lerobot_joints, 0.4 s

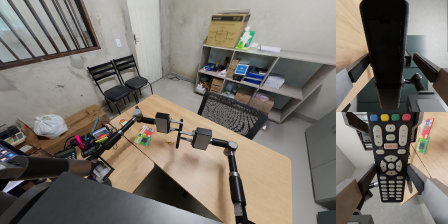R joints 117 -105 -77 -60 70 93 -4, 543 36 202, 0 100 -1, -2 -1 -100, 48. L joints -110 -86 111 -79 -98 70 -7, 603 54 209, 0 -100 0, 0 0 100, 68. Torso joints 551. Base. Head 14 43. Camera 139 20 767, 71 18 -68, 24 -97 0
{"right_j1.pos": 117.3, "right_j2.pos": -105.4, "right_j3.pos": -77.2, "right_j4.pos": -60.1, "right_j5.pos": 69.8, "right_j6.pos": 93.1, "right_j7.pos": -3.7, "right_grip.pos": 59, "left_j1.pos": -110.2, "left_j2.pos": -86.3, "left_j3.pos": 110.9, "left_j4.pos": -79.0, "left_j5.pos": -98.2, "left_j6.pos": 70.0, "left_j7.pos": -7.1, "left_grip.pos": 83, "t1.pos": 551.3, "forward.pos": 0.0, "left.pos": 0.0, "turn_left.pos": 0.0, "pan.pos": 14.4, "tilt.pos": 42.9}

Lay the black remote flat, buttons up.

{"right_j1.pos": 117.1, "right_j2.pos": -103.6, "right_j3.pos": -77.9, "right_j4.pos": -63.7, "right_j5.pos": 67.7, "right_j6.pos": 94.6, "right_j7.pos": -0.6, "right_grip.pos": 51, "left_j1.pos": -109.8, "left_j2.pos": -84.1, "left_j3.pos": 108.9, "left_j4.pos": -79.4, "left_j5.pos": -99.9, "left_j6.pos": 72.5, "left_j7.pos": -6.9, "left_grip.pos": 82, "t1.pos": 551.3, "forward.pos": 0.0, "left.pos": 0.0, "turn_left.pos": -0.1, "pan.pos": 14.3, "tilt.pos": 42.9}
